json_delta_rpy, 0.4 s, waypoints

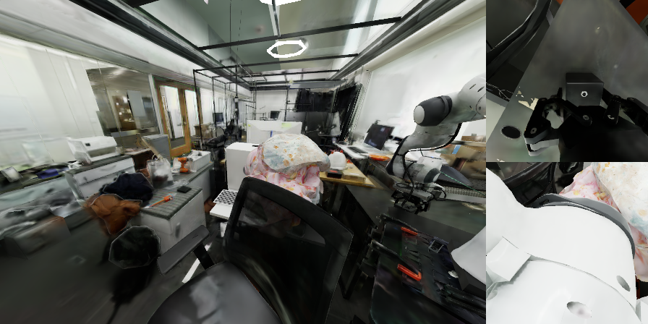R 91 -604 114, 0 0 -100, 91 -40 0, 89. Camera 271 609 684, 69 -64 -35, -68 -74 1

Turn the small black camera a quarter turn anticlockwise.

{"arm": {"position": {"x": 21.9, "y": 49.3, "z": 46.0}, "rotation": {"roll": -0.2, "pitch": 0.1, "yaw": 0.4}, "grip": 1.00}}
